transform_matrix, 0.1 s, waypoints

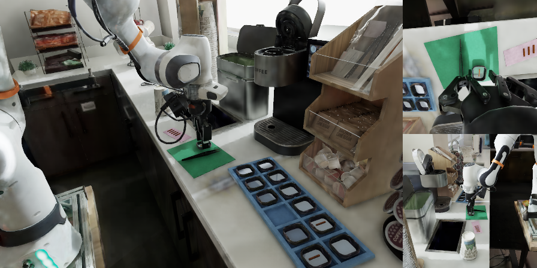R 487 135 21, -1 1 -100, 14 99 0, 56. Camera 193 -551 468, 34 80 -49, 89 -44 -9
matrix: -0.990 0.138 -0.012 0.487 0.138 0.990 0.006 0.135 0.012 0.005 -1.000 0.021; gripper: 0.056

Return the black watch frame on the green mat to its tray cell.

matrix: -0.991 0.132 -0.002 0.491 0.132 0.991 -0.003 0.134 0.002 -0.004 -1.000 0.019
